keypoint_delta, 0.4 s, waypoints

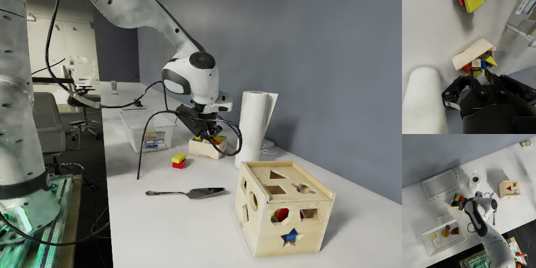R 44 248 778, 13 78 61, -64 -40 65, 40. Camera 350, 1 31 95, 100 -5 0

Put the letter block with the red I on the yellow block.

R505532513493495509501495502
